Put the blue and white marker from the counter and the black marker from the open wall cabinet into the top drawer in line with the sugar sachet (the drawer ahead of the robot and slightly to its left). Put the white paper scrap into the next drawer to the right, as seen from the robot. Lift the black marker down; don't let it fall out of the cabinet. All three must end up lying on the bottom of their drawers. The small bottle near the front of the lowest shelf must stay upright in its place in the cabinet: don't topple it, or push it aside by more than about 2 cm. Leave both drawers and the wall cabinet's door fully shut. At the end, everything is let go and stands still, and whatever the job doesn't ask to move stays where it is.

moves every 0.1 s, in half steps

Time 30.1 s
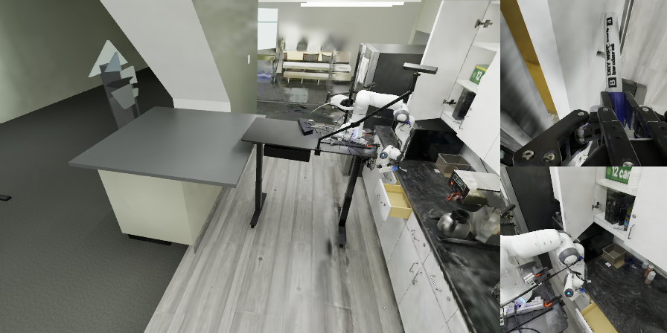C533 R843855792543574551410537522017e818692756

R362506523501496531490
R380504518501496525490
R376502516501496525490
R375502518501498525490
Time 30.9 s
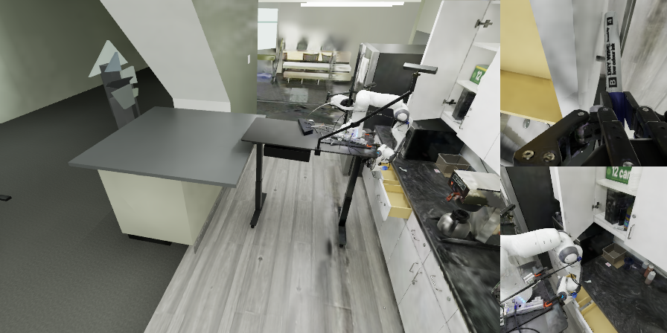C533 R819856797530578554405522522017e819691757

R430466525501498525490e513464515
R454440529502494527490
R474414534502490527490
R479390529504480520490
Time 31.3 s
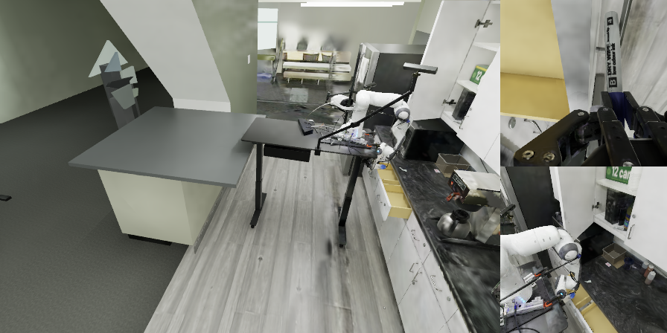C533 R814851801521580556403512521017e820686759

R474376525505472513490
R462376511506462503490
R455380499505456494490
R456392486504454487490
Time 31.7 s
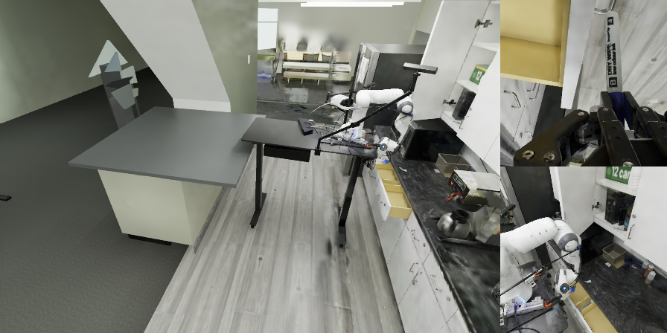C533 R810838803510578562401510504017e822674760

R458402478503452481490
R468416473503452473490
R476426473504452469490
R486440471503454465490
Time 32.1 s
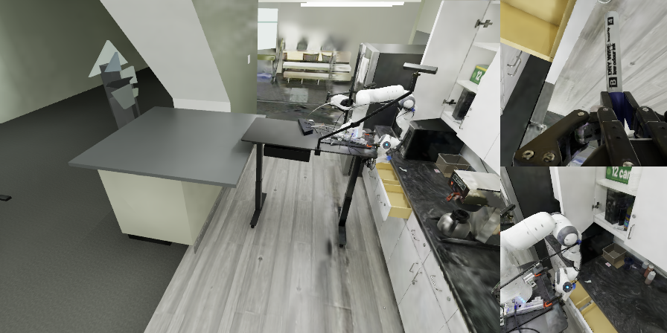C533 R807829798504577564404521482017e822665759

R495450470501456463490
R503462467501456460490
R509472467500458459490
R516482465497458456490
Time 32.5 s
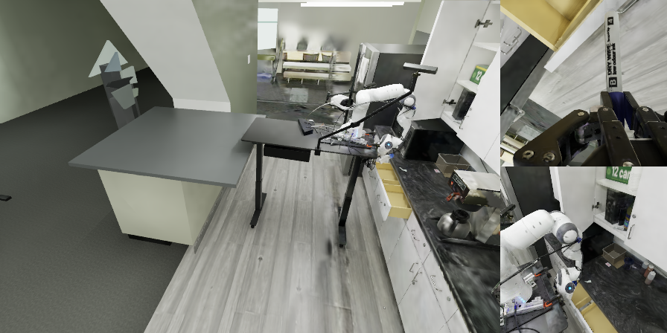C533 R807826793505577564415536463017e821662759

R521490462495460455490
R530500462493462455490
R535508462491464454490
R541518462488466451490
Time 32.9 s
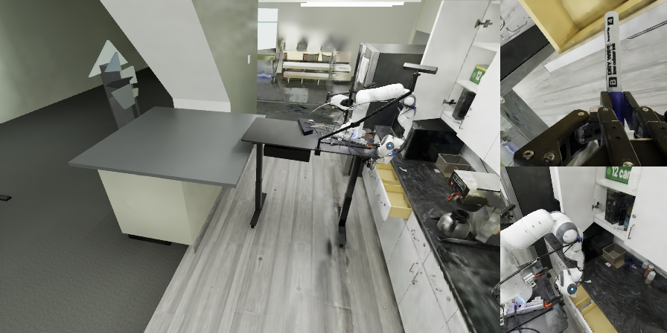C533 R811827787508578562433550446017e821662758

R544526464485468451490
R545536466482470451490
R544542467481472453490
R544548470478474453490
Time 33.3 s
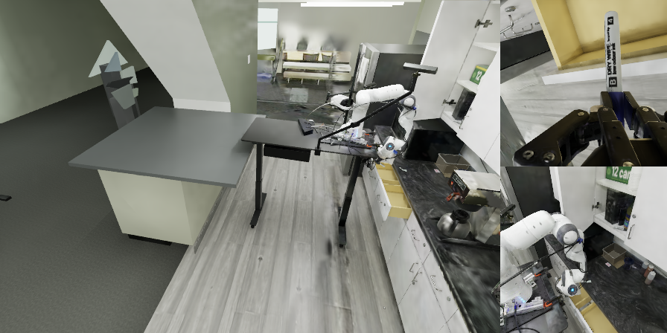C533 R819831782517581557454557432017e821664758

R544550473474474454490
R544550478473476456490
R540546483472478460490
R528536490478482471490
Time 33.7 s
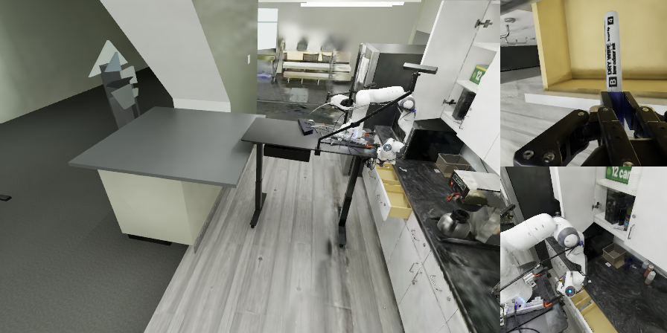C533 R826837778528583549474555421017e822669758

R524532495479484475490
R521528495479486478490
R520526496479488478490
R511520497482490484490
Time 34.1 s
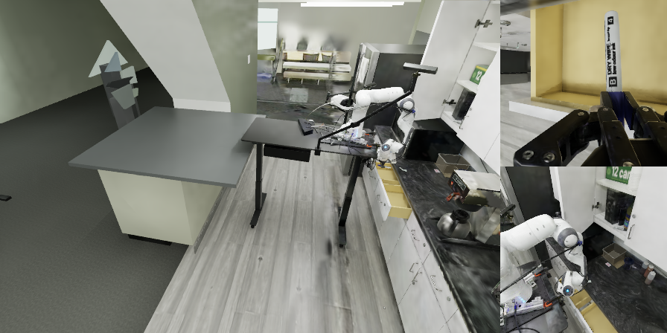C533 R830840778534584543485550415017e822672761

R508520497484492485490
R508518497485492486490
R510518498484492485490
R506516497485494489490
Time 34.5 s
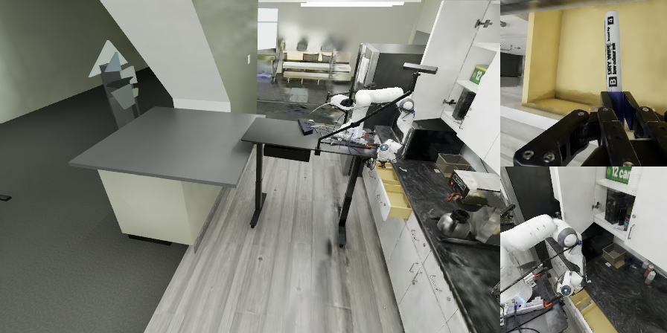C533 R832842778538584539491546411017e823673764

R501514499488494492490
R501512499488496492490
R499510499491496495490
R494508497493498496490
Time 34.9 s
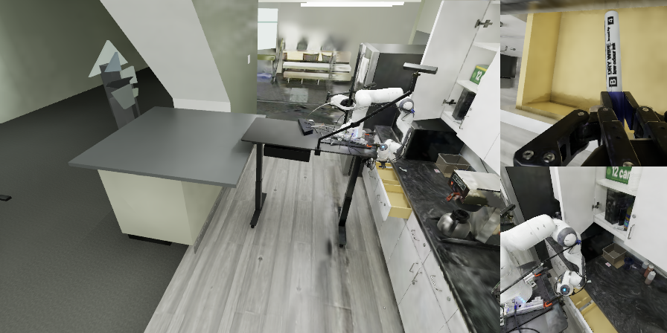C533 R833843778539584537494543410017e823674766

R493508496
R493506496
R493506496
R493506499
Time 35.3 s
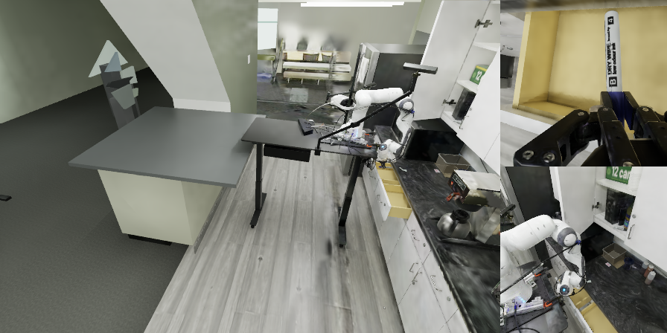C533 R833843777540584536495541409017e824675766

R494504500
hold
hold
hold
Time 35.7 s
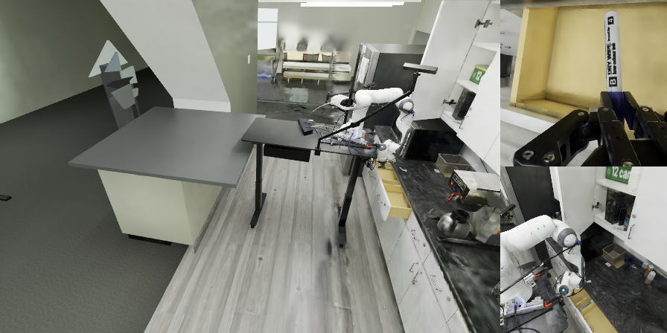C533 R832844777540585535495540409017e823675766

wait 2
R506504500501504501490
R507508498503506503490
R515524495507514507490
R521540492510522512490
R529564489513526515490
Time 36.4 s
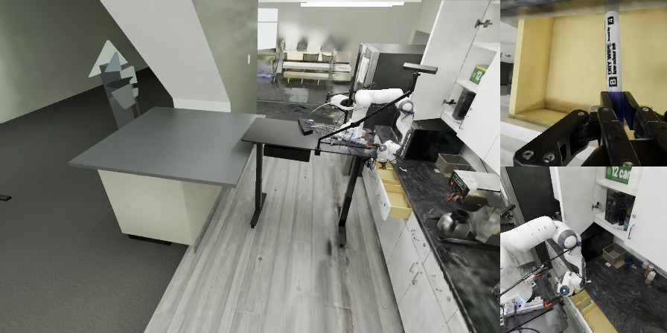C533 R835846777541584535489543410017e823678765

R535582489513524518490
R538590489512518514490
R534590490509510511490
R522580493505506510490
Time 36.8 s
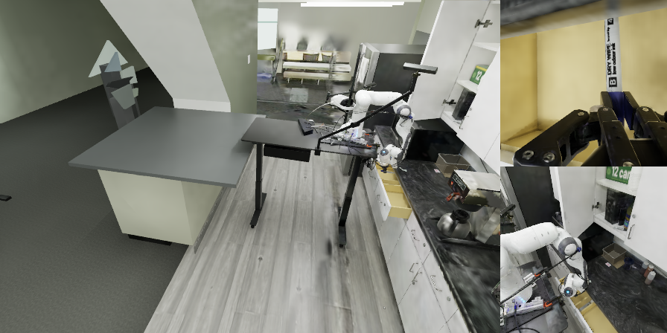C533 R841856775542584535479546414017e821687764

R511572497503502508490
R507560498503500508490
R504552498502500507490
R503544500500500508490
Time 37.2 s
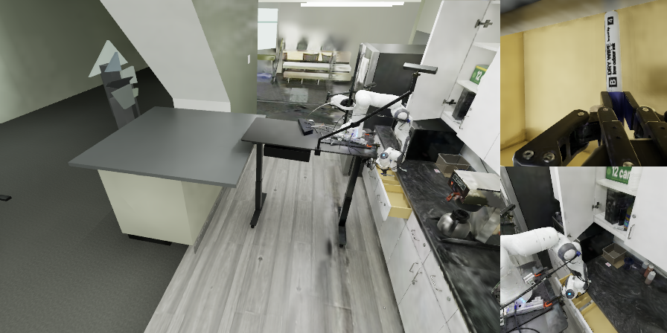C533 R843864774542584535478547414017e820695764

R501534501500500508490
R499530501500498508490
R499528501502498507490
R497528503502498507490
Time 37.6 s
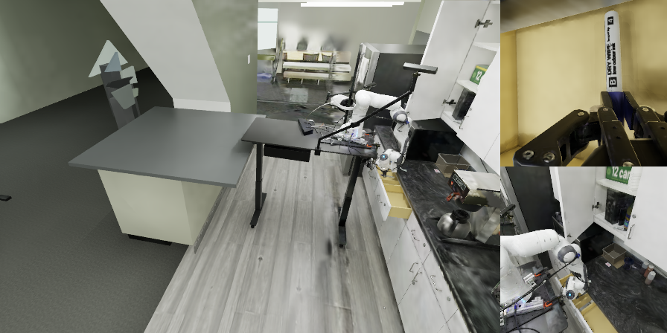C533 R844867774542584535478547414017e818699765

R494524503500498508490
R494520503502498510490
R494518503502498510490
R494514503500498508490
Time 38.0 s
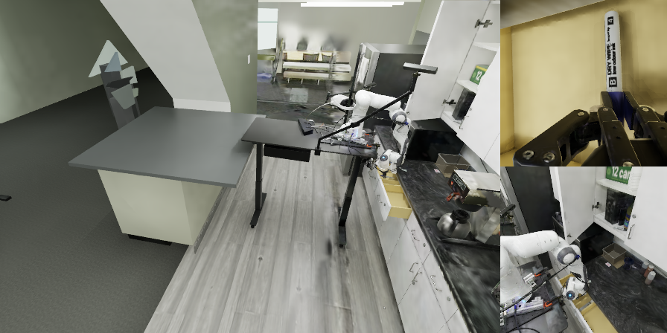C533 R844869774542584535477547415017e818701765

R494512503500498508490
R493510505500498508490
R493508505500498508490
R493506505500498508490
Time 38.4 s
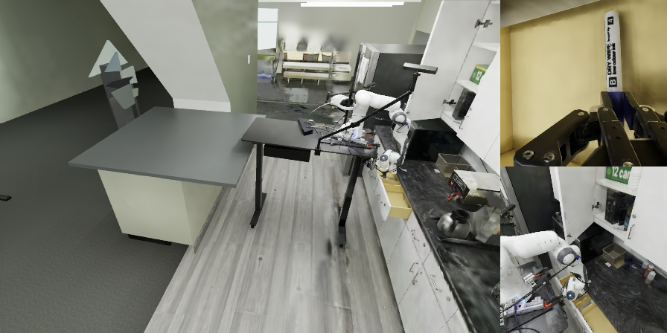C533 R844870774542584534477547414017e817702765

R493506505502498507490
R495506506502498507490
R496504504
R499504501
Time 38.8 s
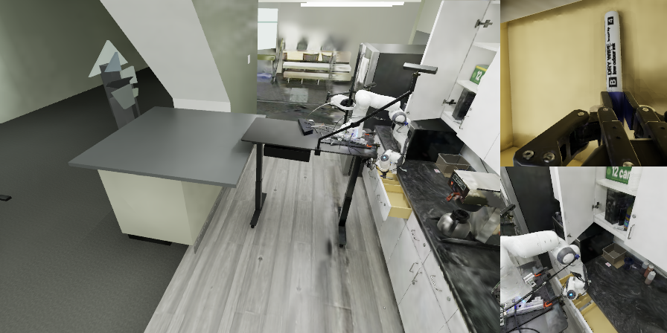C533 R843870775539585535477546414017e818702766

hold
hold
hold
hold
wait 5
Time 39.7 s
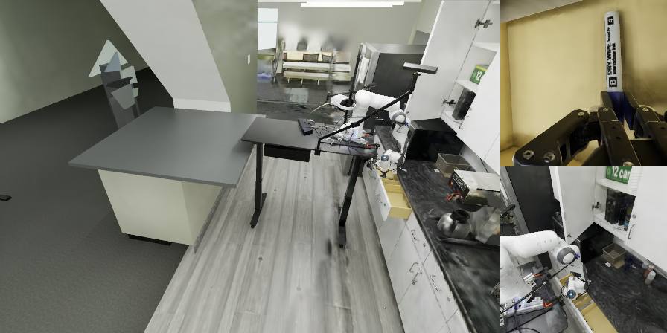C533 R843871775539585535477546415017e818702766

R497498497500500500516
R499498499500500500516
R499496499500500500516
R500496500500500500507
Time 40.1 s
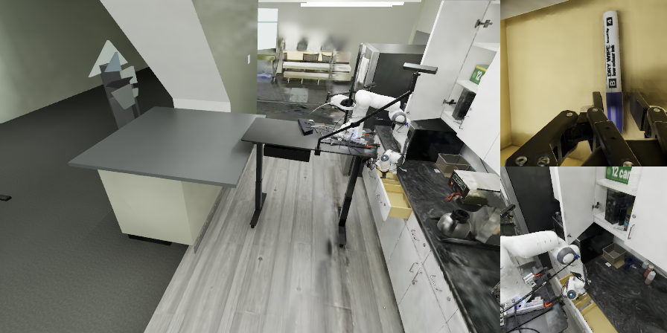C533 R843871774539585535477546414034e817702766

R503488500
R503482500
R501454501
R500426503
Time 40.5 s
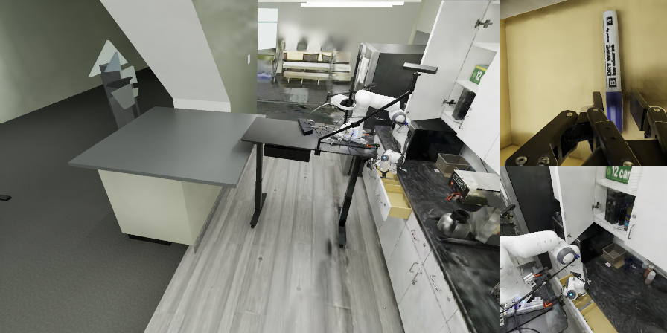C533 R842870774538585535476546414033e818701766

R497384503
R496348504
R495320509503496500500
R493350510
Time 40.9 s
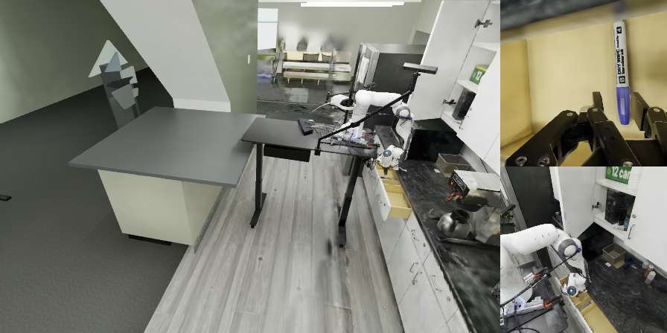C533 R842856774537586535475546415033e822687765

R489340515506494503500
R485332519509488508500
R484316523512484514500
R489350520510490509500e486354479
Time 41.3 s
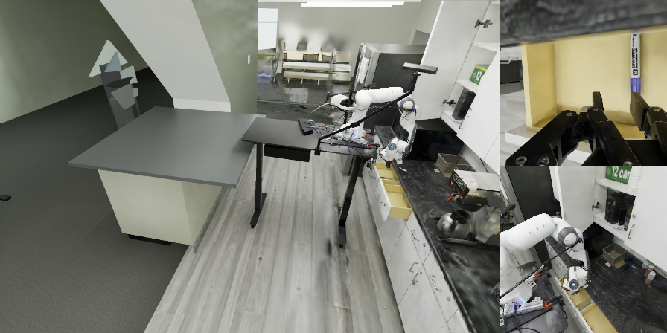C533 R842838774530586540478547415033e823669763

R494342519510484509500e477348481
R489336517512478511500
R488328513513468512506
R493318507513462509506
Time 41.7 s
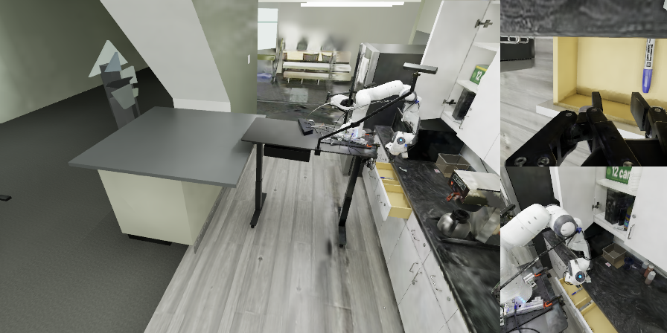C533 R843819774519586548486550415037e820652762

R493358510509472505506
R490368507509470502500
R483378509513462501500
R483386504514454499500
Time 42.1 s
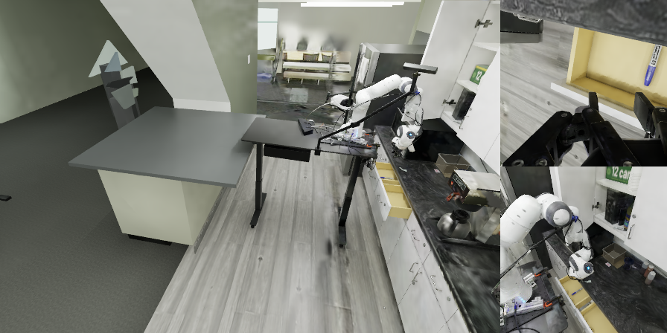C533 R844803771508585552502552415041e815637763

R489388500513450498500
R494400500511448494500
R494410503511448494500
R497424503510446493500
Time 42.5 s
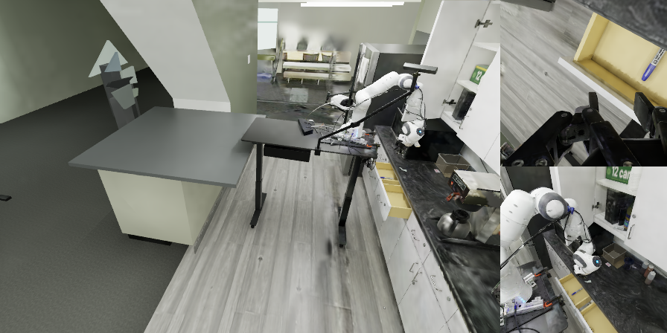C533 R845792768496583555525554420041e812630764

R501436501511446491500
R506448500511444488505
R506456497512444487505
R507464495512442487505
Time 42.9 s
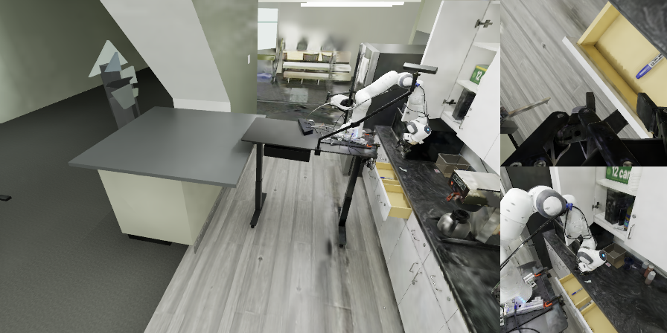C533 R847787764484583554548554430046e811628765

R508468494512442487500
R511476494514442485500
R511484494514442485500
R511494494512442487500
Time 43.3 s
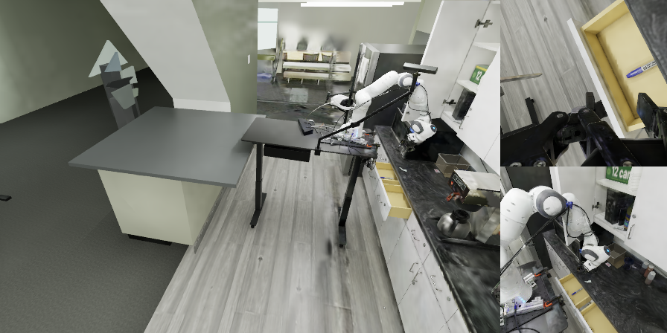C533 R850784761476583550568551447047e811629765

R508502494512442487500
R510508495512440487500
R513512495512440487500
R514514497512440487500
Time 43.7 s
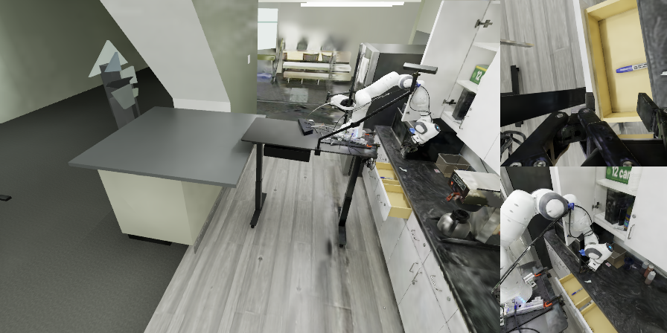C533 R853786757470585543584545469047e813632765

R515518498514442485500
R517522499514442485500
R517526499514442485500
R520530502512442484500
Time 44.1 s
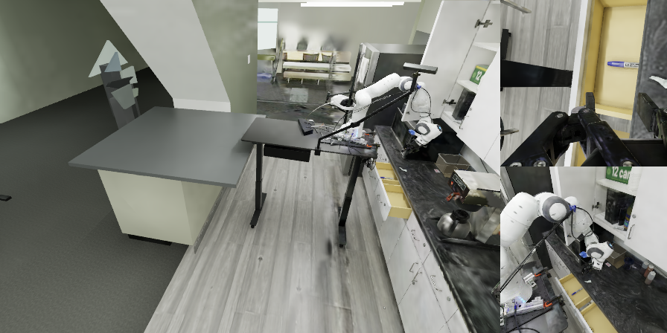C533 R856789754465586536592539495047e816637766

R523536502512442481500
R526542502512442481500
R527546503511444480500
R528550505512444478500
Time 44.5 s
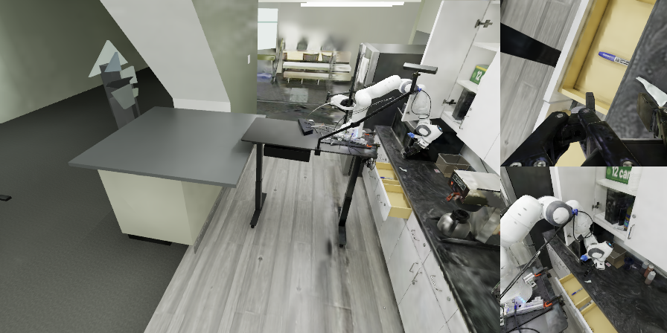C533 R860795753465589529593530521047e818642766

R530554506512444478500e512540487
R530558509512444475500
R533562509512446475500
R532562510515450475500
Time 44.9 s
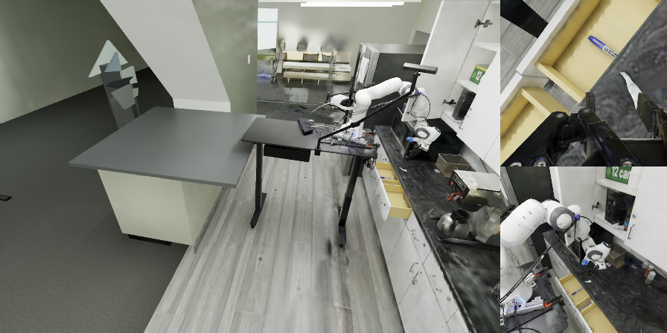C533 R865804752469593522587518546047e820648765

R529558510513456477500
R525552512513462480500
R519542512512468484500
R516534512509474487500
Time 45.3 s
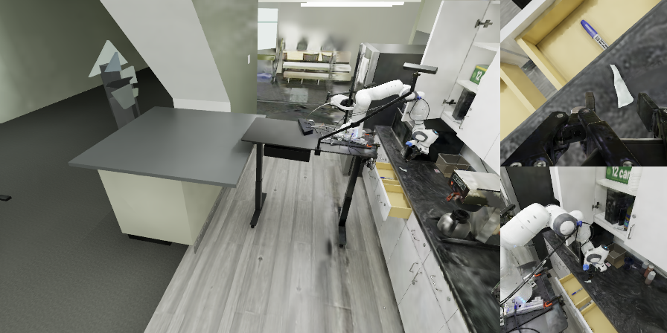C533 R869811752475595521580509559047e821653763

R513526512509478490500
R510520512508482491500
R509518514508482491500
R505514513508486494500
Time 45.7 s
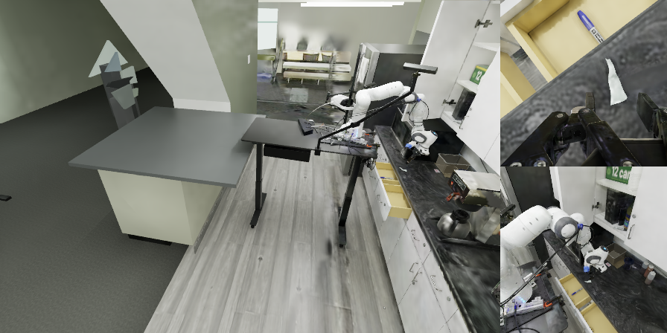C533 R871815753478596520575504566047e821657761

R505514513508486494500
R505514513508486494500
R503512511508488494500
R500508511507490495500
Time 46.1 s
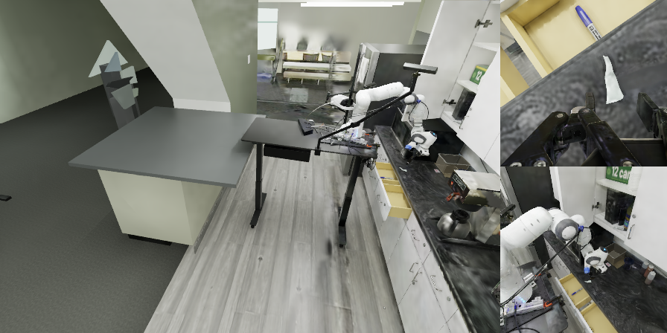C533 R872817753480596520573501568047e821658761

R498504511507492498500
R498500511506492500500
R498498511506494500500
R496498513506494500500
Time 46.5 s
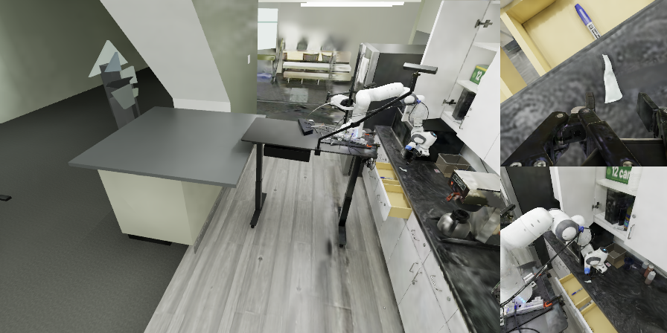C533 R873818753480596520572500569047e821659760

R495498512506494500500
R493498507
R493498505
R494498503
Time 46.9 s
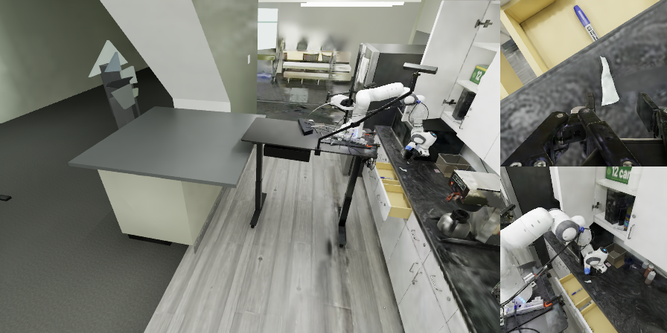C533 R873818754481596522570498571047e821659760

R494498503
R494498503
R497498503
R499498501
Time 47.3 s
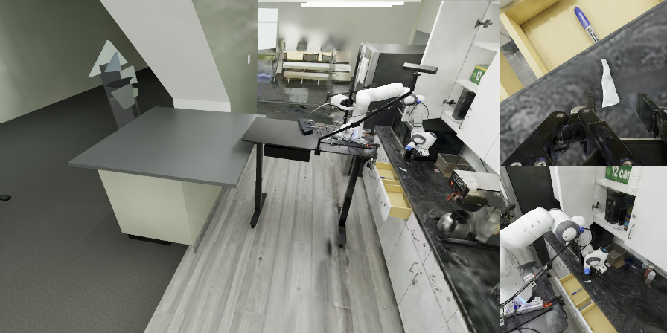C533 R872818754480595522570498571047e821659760

R499498501
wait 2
R499504501
R497510503
R495530509500496500500
R491548513500492500500
R491570516500488500500
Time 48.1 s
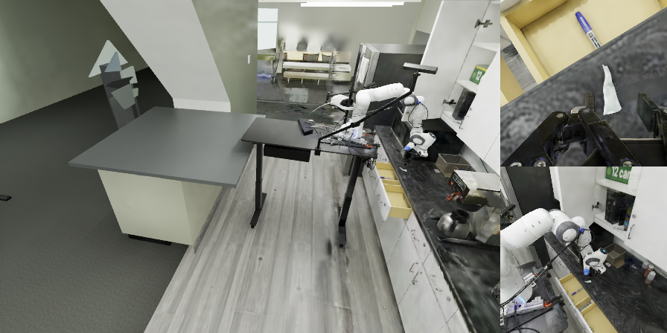C533 R870820756478595523569498572047e821661760

R495586514499486499500
R500586511497486497500
R506582508496488496500
R511564502496490496500
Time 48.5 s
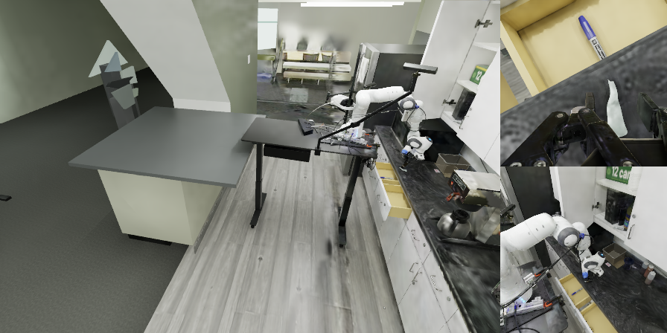C533 R867830759476594524565498576047e822669760

R515550498496494496500
R517534494494496495500
R518524492494496495500
R515518492494496495500
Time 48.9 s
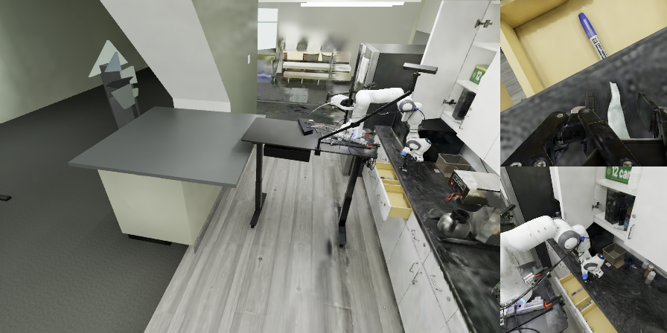C533 R867834760476594523564497577047e822673761

R515516492494496495500
R514516494496496496493
R513516495496496496493
R511518494496498496486
